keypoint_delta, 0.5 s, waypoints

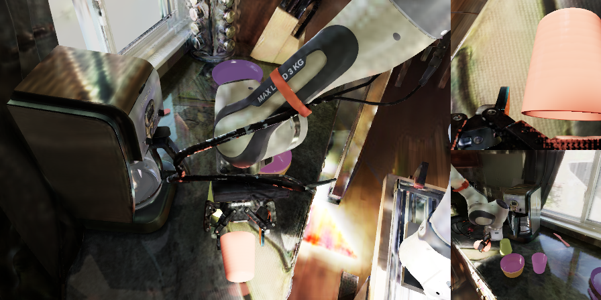R 32 652 367, 3 86 -51, -99 -2 -10, 88. Camera 684, 0 70 71, 100 0 0

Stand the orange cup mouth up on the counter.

R492504492501490490509495491
